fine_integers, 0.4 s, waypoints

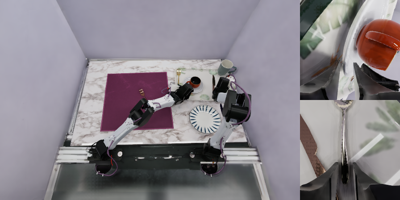R 454 -475 23, 68 -52 -52, -61 -79 -1, 22. L 443 -252 26, 74 -40 -54, 48 -25 84, 21. Camera -158 32 947, 49 0 -87, 1 -100 0
45399,-47507,2335,23595,-8163,13386,2178,44332,-25198,2579,18933,11437,6128,2067

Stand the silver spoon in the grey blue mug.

45271,-47486,2212,23701,-8108,13164,0,44335,-25200,2580,18931,11437,6128,2043
